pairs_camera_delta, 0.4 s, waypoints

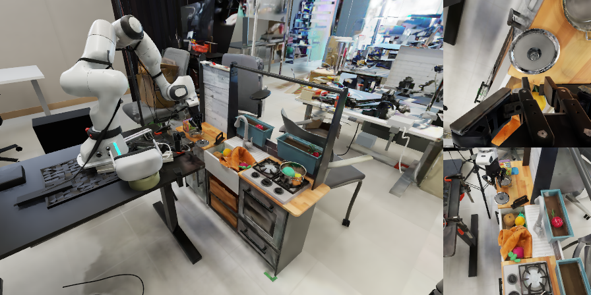R -148 -121 1488, 22 89 40, 44 -45 78, 26. Camera 890, 0 -85 -52

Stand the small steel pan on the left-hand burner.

position x=-56 y=-29 z=+61 rotation rx=+1.2 ry=-2.6 rz=+0.7 grip=+1
